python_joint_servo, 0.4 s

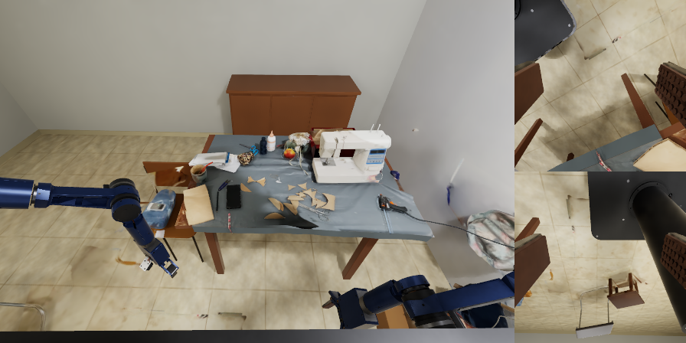R joints -59 48 -113 -152 -36 7, 198 -209 145, 0 34 -94, -100 -1 0, 75. L joints 30 44 -91 103 -54 -26, 350 321 185, 0 -1 -100, 55 83 -1, 75. Torso joints 421. Base. Camera 21 2 952, 73 0 -69, 0 -100 -1
right.servo_j([-1.034, 0.832, -1.976, -2.657, -0.635, 0.116])
right.gripper.move(0.075)
left.servo_j([0.529, 0.774, -1.593, 1.795, -0.937, -0.454])
left.gripper.move(0.075)
torso.move(0.421)
base.move(0.000, 0.000, 0.000)

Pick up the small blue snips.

base.move(0.020, -0.004, 0.000)
